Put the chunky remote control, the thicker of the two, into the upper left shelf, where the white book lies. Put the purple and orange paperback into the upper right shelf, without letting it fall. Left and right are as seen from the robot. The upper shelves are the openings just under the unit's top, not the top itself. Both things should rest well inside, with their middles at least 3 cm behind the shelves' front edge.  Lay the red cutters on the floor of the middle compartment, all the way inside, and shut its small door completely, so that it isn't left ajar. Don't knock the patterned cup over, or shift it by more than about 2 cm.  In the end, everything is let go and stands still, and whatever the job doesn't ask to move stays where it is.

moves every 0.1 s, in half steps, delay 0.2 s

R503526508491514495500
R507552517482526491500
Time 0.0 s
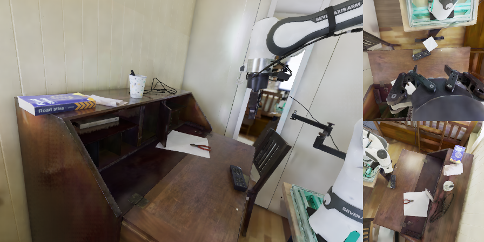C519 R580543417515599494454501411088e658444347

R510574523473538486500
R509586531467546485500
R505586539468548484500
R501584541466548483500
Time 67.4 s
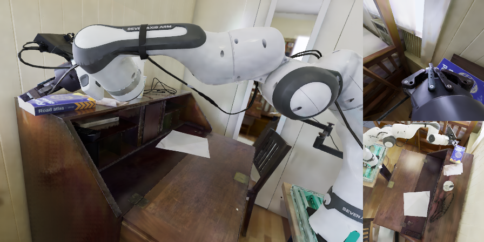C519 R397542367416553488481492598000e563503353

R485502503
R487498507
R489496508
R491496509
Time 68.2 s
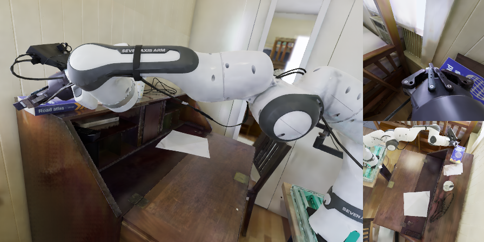C519 R394548366416553488480491597000e561515354

R496486507
R496486507
R498486508
R498486508
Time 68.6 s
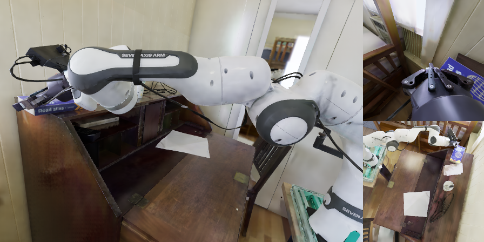C519 R393549366416552488480490597000e561518355

R499488506
R500490504
R500494500
hold
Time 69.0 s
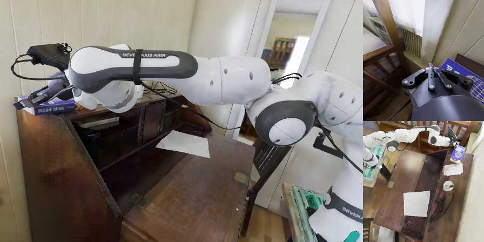C519 R393547367415552488480491598000e561518355

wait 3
R504500506
R505500512
R516500513500496500500
R529500510500492500500
R538498504498488499500
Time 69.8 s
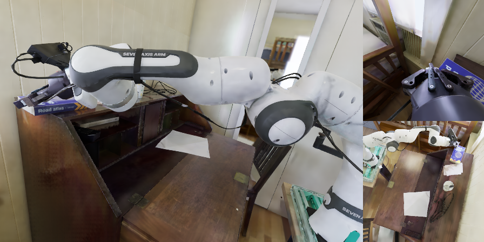C519 R393547368415552488480491598000e561517356

R548498502498488499500
R554500501499488497500
R559502499501488498500
R563506496501488498500
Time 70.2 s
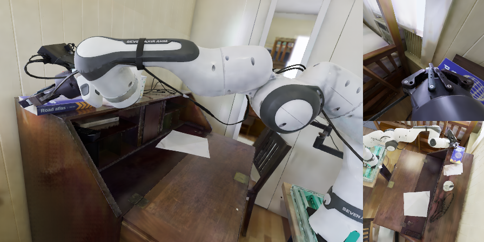C519 R395547369415551483475491597000e562510356

R564508497502488496500
R566510498502486496500
R568510499502486496500
R566512498500486496500
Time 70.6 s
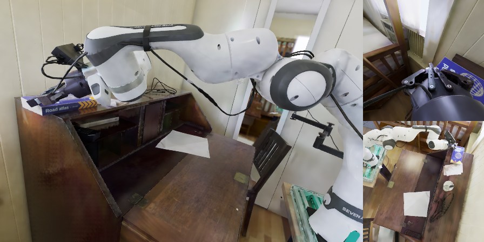C519 R400546370416550478470491595000e564500358

R564514499500488496500
R559514499500490496500
R549516496500492496500
R547518495500492496500
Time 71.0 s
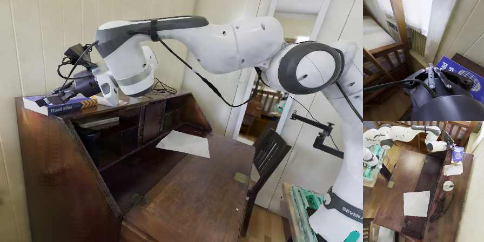C519 R405545371417550474465491593000e567492361

R545518496500492496500
R546518499500492496500
R546516501499492497500
R540516500501494498500
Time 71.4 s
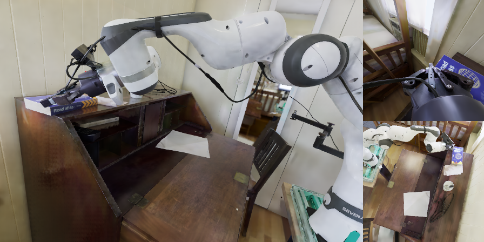C519 R408545371419551472462491592000e569489362

R536516500
R530518498
R529518497
R526518498
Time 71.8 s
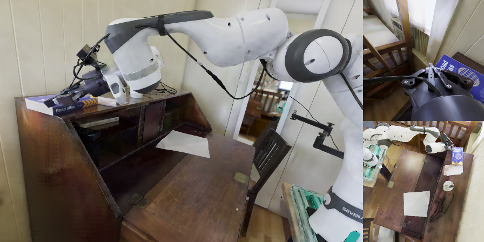C519 R410545372419551470460491591000e570486363

R525516499
R520516501
R516514499
R510510498
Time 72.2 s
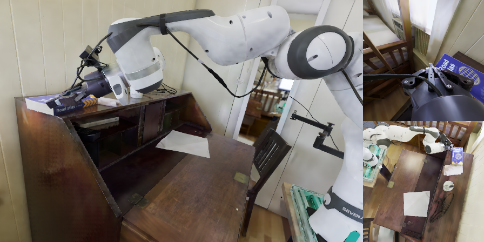C519 R412546372420551469459491591000e571485363

R502500496
R497494496
R496492498
R496496500
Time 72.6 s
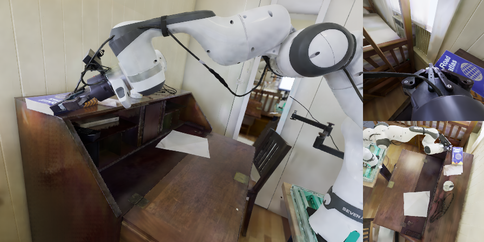C519 R414548371420552469459491591000e572483364

R496498503
hold
hold
hold
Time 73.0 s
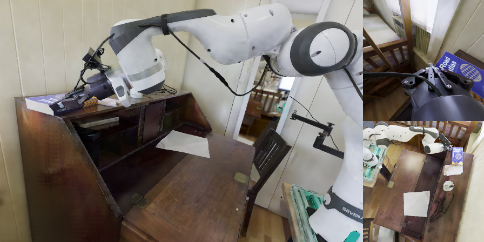C519 R414547371420551469459491591000e572483364

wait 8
R490478497502500501514
R482454495506500501500
R470456501521502506516
R461468505533502510507
R456488511543502513520
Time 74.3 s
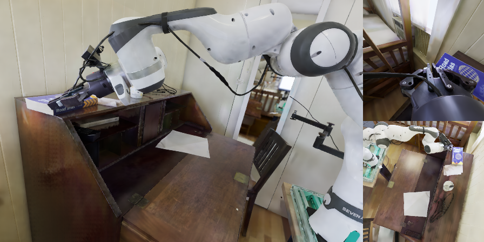C519 R412543372419551471460487591014e571484362

R452504516546500515515
R451520517546500515522
R452526518541500512513
R460522516531500509509
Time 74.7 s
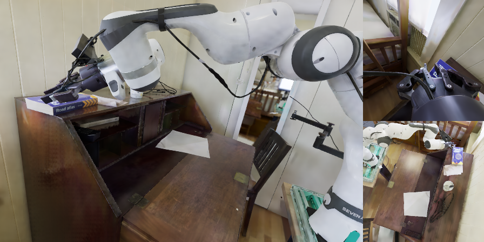C519 R408541373415550482463468587035e570487359

R469520511520498506500
R476518508511498505500
R481516506507498504500
R484516505507498504500
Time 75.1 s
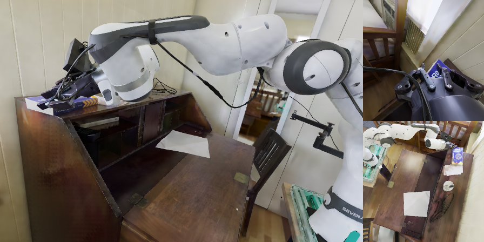C519 R404545374414550488464458583044e567493357

R487516504505498503500
R487516504
R487514503
R489514503
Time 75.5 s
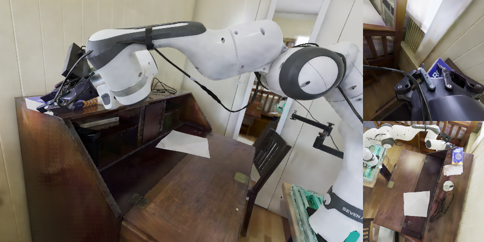C519 R403547375414549489464456583044e566495357

R492514503
R492514503
R493514501
R495514502
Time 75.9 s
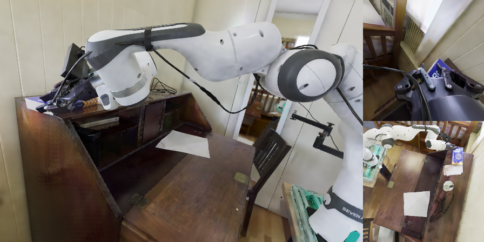C519 R403547375413549489464456582044e565496357

R495514502
R495512502
R497512501
R497512501
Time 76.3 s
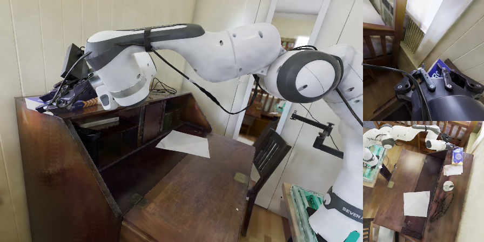C519 R402547375413549489464455582044e565497357

R500512500
R500512500
R501512498
R503512499
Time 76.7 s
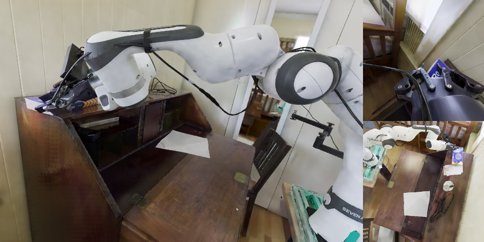C519 R402547375413548489465455582044e565498358

R506520501
R511530501
R524530501499494497500
R535528502499492497500
R546530503498488495500
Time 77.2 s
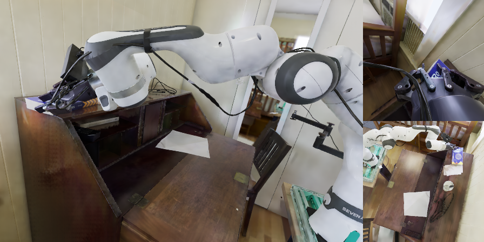C519 R402547375413547489465454581044e565498358

R557530502499488493500
R566530503498488490500
R572530499499486488500
R578530497499486488500
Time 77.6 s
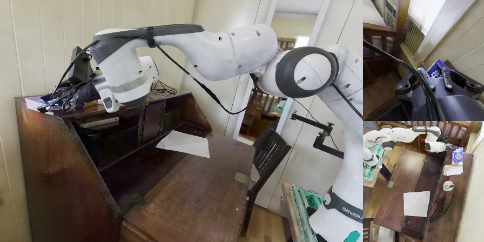C519 R404547376412544485463452580044e566495362

R579530496499484488500
R581530495499484488500
R582530493499484488500
R581530492499486488500
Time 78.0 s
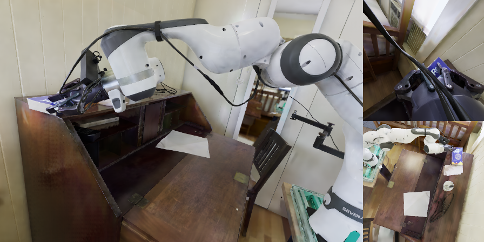C519 R408547377412544481459452578044e569490365

R577530490497486487500
R573530488497488487500
R565530488499490488500
R560530488498492490500
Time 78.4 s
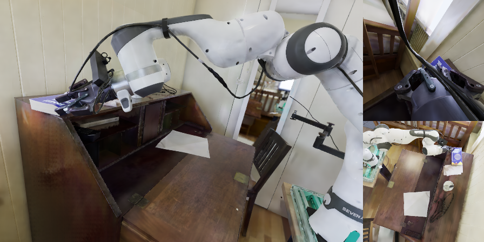C519 R414547378414545476454452575044e572484369

R560530488498490490500
R560530488498490490500
R562530489498490490500
R557530489498492490500
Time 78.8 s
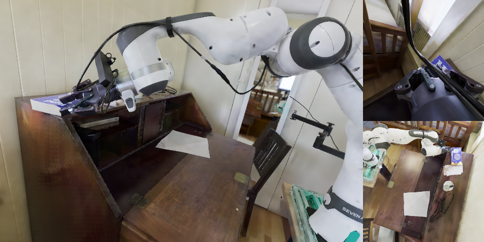C519 R416547378414545474453452574044e574482370

R551530488498494490500
R546530490498496490500
R544530489498496490500
R541530490498496490500
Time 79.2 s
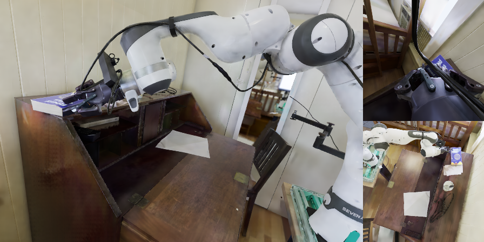C519 R419547378415545473451452573044e575480371

R541530490498496490500
R539530489498496490500
R539530489498496490500
R534502491498496490500
R526472493498496490500
R532464494486504488500
R538458497474512489500
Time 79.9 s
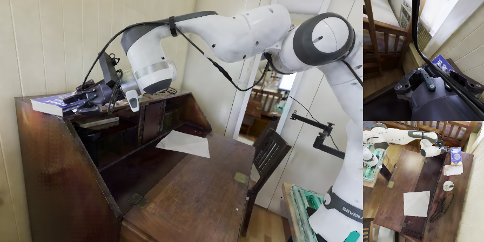C519 R419547378415546473451452573044e576479371

R548466498465520489505
R557478498459526488505
R563486501456530489507
R563490501455532488500
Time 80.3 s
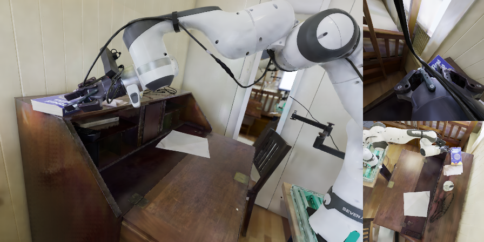C519 R420544378415545473454462581047e577477370

R564490499454532490505
R563490501454532490500
R563488501454532490505
R563488501454530490500
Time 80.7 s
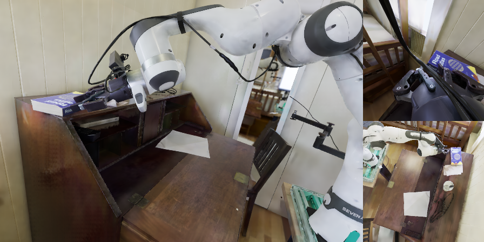C519 R425544379412542477467483593054e580473371

R563486501454532490505
R563486501454532490500
R557488502453530491505
R550490503452530493500
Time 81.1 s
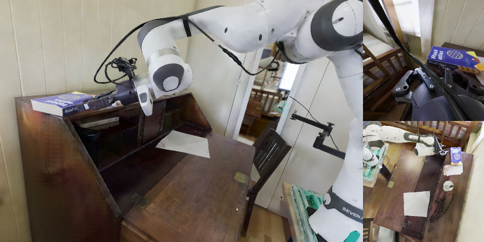C519 R430545380410540482484509598061e583470371

R538494508451528495505
R530496511448526496500
R523496512447524498505
R517496511446522499500
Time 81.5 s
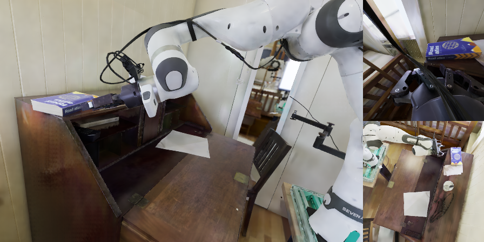C519 R433546380409539485497529596065e585468372

R512498511447522502505
R508500511447522502500
R506504510445522501505
R503504511445522503500
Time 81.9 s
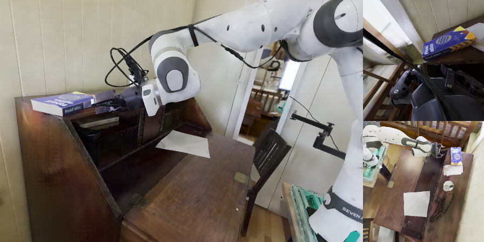C519 R434547383408536487510554584072e585469374

R502502510445524503505
R501502512446524504500
R500502513447524502505
R500500513446522504500
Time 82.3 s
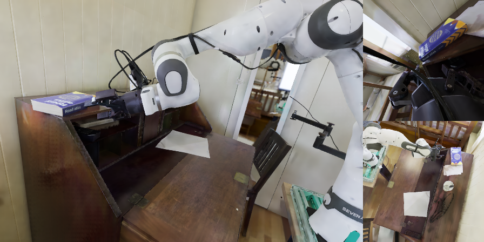C519 R434550384406533490519574565078e585470377

R497500514446524504506
R496500516446524504500
R494502517446524504506
R492500516446524504500
